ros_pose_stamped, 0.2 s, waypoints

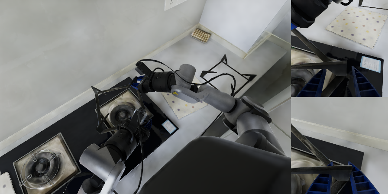R 529 -232 100, 78 31 -54, 36 -93 -1, 27. L 334 -146 112, 29 -80 -53, -94 -34 0, 45. Camera 138 11 741, 39 -32 -87, -63 -77 0
right_pose: {position: {x: 0.5294, y: -0.2316, z: 0.1004}, orientation: {x: -0.864, y: -0.158, z: -0.469, w: 0.092}}
right_gripper: {position: 0.0271}
left_pose: {position: {x: 0.3341, y: -0.1462, z: 0.1118}, orientation: {x: 0.714, y: -0.505, z: 0.397, w: 0.278}}
left_gripper: {position: 0.0451}

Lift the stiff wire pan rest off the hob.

right_pose: {position: {x: 0.5349, y: -0.2565, z: 0.0992}, orientation: {x: -0.867, y: -0.152, z: -0.468, w: 0.086}}
right_gripper: {position: 0.0004}
left_pose: {position: {x: 0.3295, y: -0.1307, z: 0.1207}, orientation: {x: 0.717, y: -0.502, z: 0.396, w: 0.278}}
left_gripper: {position: 0.0461}
